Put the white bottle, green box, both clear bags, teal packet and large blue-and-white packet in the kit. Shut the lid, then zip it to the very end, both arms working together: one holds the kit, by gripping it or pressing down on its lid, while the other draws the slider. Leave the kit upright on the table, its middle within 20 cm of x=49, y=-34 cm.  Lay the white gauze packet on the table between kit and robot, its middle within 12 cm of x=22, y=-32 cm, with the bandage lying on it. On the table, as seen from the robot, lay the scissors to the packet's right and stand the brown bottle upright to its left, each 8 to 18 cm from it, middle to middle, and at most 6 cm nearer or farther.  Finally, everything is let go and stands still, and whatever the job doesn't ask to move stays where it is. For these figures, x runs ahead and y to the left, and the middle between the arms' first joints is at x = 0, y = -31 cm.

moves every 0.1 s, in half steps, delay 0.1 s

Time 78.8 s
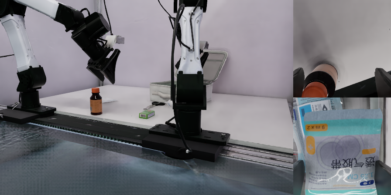C511 R553529521540579547576500435063 L471522474555570546561503421065

R458568546494460503490 L618528477493454495500
R468548539502472504490 L620534475495456490500
R473530537509480505490 L606536476497464490500
R475522533513486507490 L594534477499468488500
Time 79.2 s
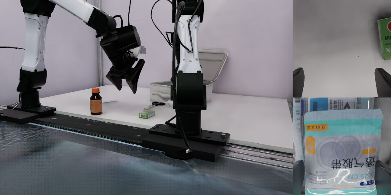C511 R550543524533583545586493450063 L489531471541573554576506435065

R478524524511490507490 L575524481501474486500
R477528516509490507490 L567516482501480486500
R479528510505492508490 L551512483501486486500
R479524508505492508490 L543510486501490488500
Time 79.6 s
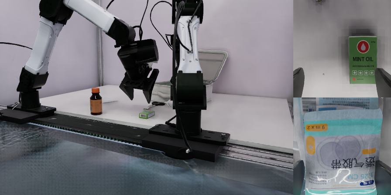C511 R550545527533582548587493451063 L499538469535573559583505444065

R477518510505492508490 L529506491501494490500
R477514510505492508490 L522504494501496492500
R479512508505492508490 L518496494501498490500
R479512508505492508490 L520490494501498490500
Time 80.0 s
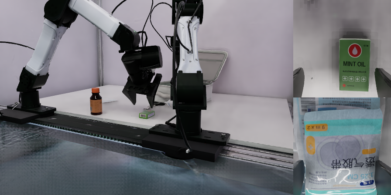C511 R549546527533582548587493452063 L501542468534572560584505447065

R480512506505494508490 L520490494501498490500
R486508505503496506490 L518490494501498492500
R492502505 L518490494501500492500
R498498504 L518490494501500492500
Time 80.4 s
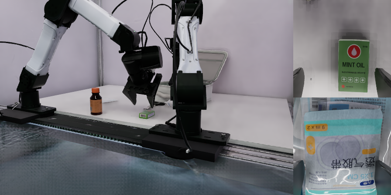C511 R547548527529582550589497454063 L501542468534572561585504447065

L517488492501500492500
L516490495499500492500
L512492497499500494500
L506496499
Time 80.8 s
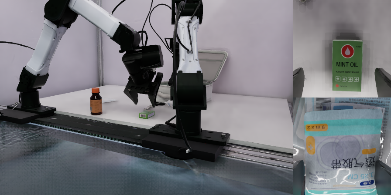C511 R547548528528582550589498455063 L503541467536571561585502447065

hold
hold
hold
R502498500500502500515 L504508496500502498492
